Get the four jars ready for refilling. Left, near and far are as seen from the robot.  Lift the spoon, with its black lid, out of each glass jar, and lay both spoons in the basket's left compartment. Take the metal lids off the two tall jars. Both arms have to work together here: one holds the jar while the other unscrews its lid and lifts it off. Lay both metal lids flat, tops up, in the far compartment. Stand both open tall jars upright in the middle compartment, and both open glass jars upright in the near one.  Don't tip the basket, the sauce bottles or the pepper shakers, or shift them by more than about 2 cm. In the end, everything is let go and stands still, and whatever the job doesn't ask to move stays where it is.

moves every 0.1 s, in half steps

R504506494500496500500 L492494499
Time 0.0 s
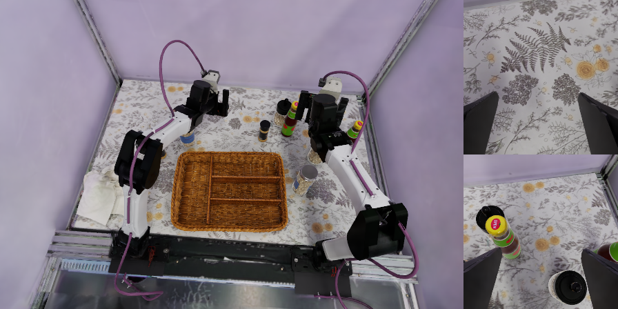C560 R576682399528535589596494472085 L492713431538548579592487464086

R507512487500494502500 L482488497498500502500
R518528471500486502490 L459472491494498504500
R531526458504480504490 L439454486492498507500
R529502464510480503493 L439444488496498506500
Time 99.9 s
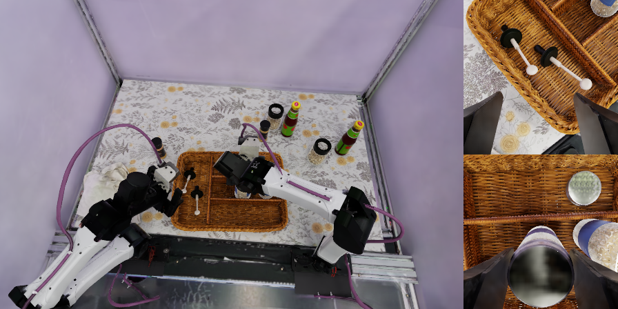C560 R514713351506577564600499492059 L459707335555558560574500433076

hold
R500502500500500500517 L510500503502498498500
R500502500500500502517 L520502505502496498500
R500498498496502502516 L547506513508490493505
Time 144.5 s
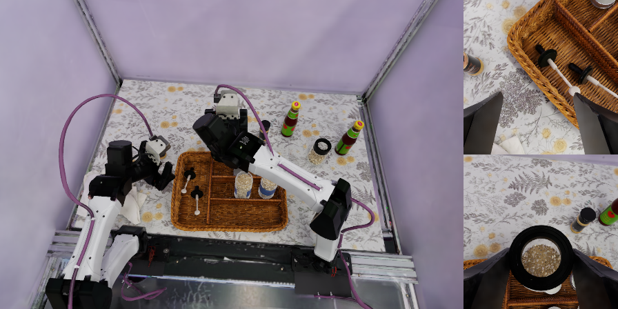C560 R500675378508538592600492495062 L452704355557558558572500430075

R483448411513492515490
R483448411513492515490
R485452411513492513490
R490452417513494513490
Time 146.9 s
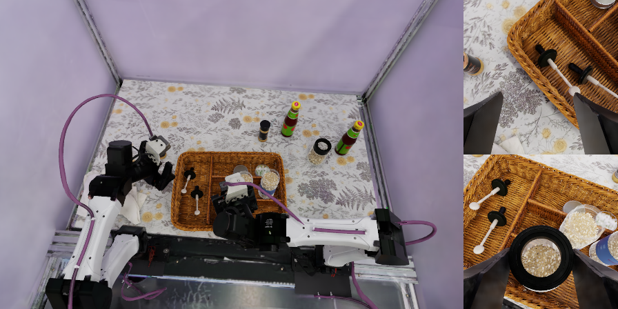C560 R501697329472540587594493534062 L452704355557558558572500430075

R493490490505496518490
R495492492505496518490
R495490492505496518490
R494482494505498518490
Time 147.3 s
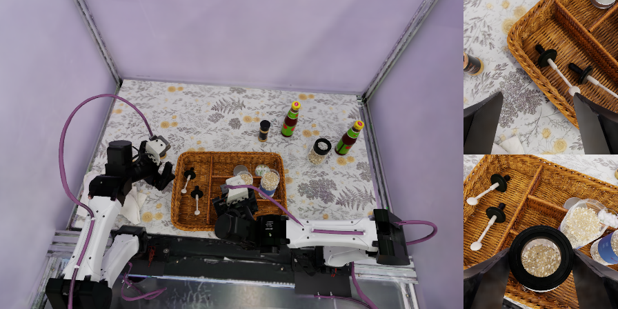C560 R502700328471540587594492534062 L452704355557558558572500430075

R492474495505498518490
R492472495505498518490
R492472495505498516490
R494472494505498516490
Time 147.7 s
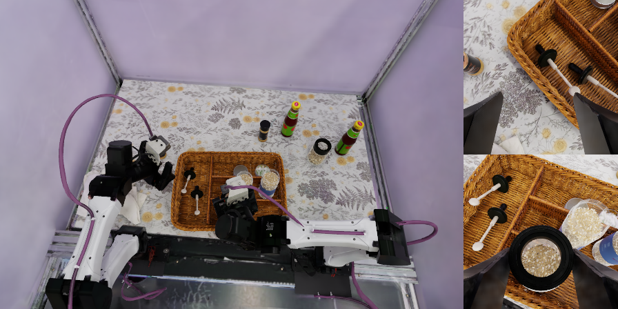C560 R501699328470539587593494535062 L451704355557558558572500430075

R494476496505498514490
R496482500503500512490
R498492502502502506490
hold
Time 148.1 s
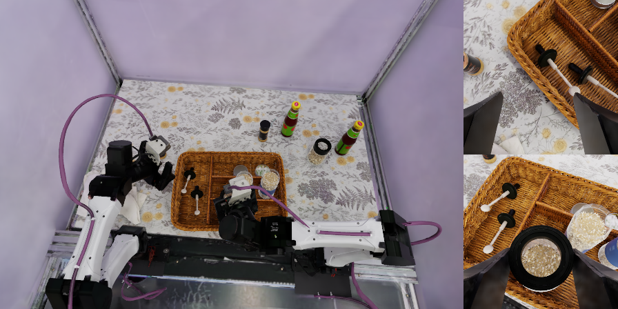C560 R500696327466536587593499536062 L451704355557558558572500430075

hold
hold
hold
R502502502
hold
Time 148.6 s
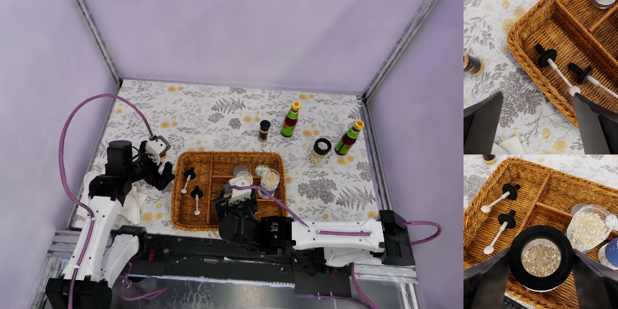C560 R500696327466536587593500536062 L451704355557558558572500430075

hold
hold
hold
hold
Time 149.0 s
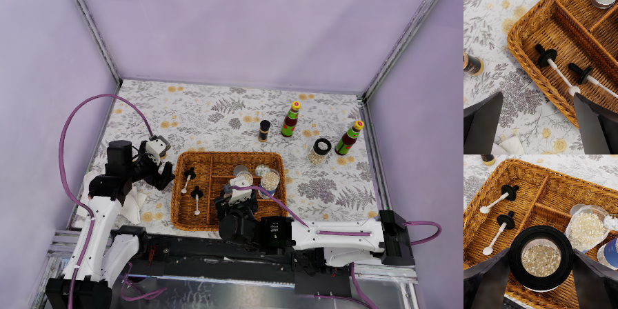C560 R501696328467535588593499535062 L451704355557558558572500430075

hold
hold
hold
hold
hold
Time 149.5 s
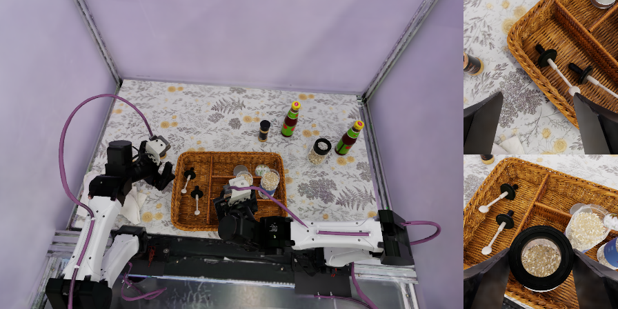C560 R501697328467536588594499535062 L451704355557558558572500430075

R500506498
R500510498
R500516496
R502522496
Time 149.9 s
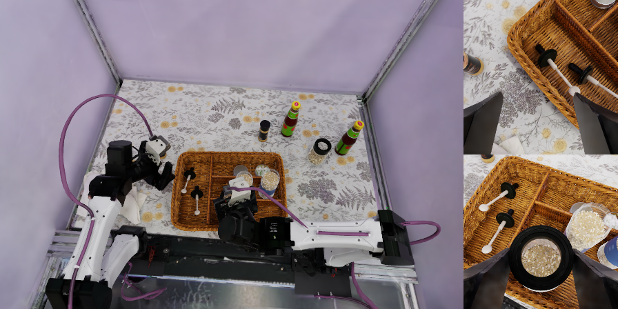C560 R501697327467536587593498536062 L451704355557558558572500430075

R502524496
R500522496
R496518498
R496518500
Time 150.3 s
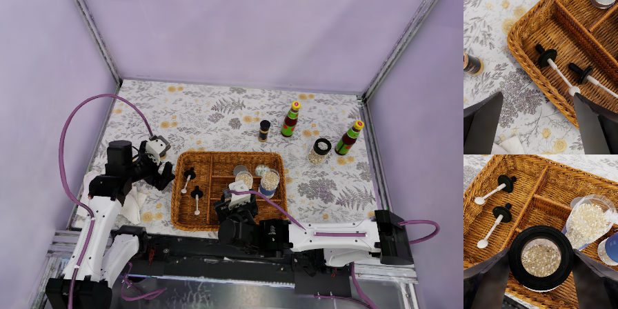C560 R501701326468537587593497536062 L451704355557558558572500430075

R496518500
R496518502
R496518502
R496518502
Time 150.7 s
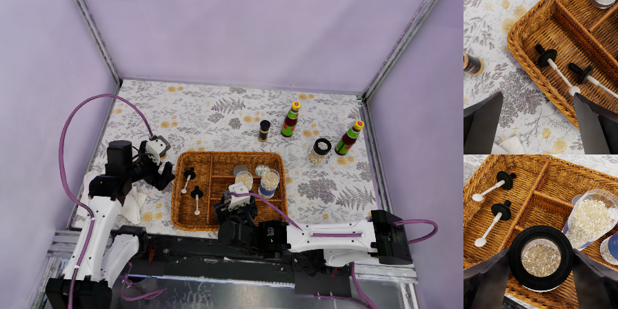C560 R501704326468537587593497536062 L451704355557558558572500430075

R496520502
R496518502
R496518502
R496518502
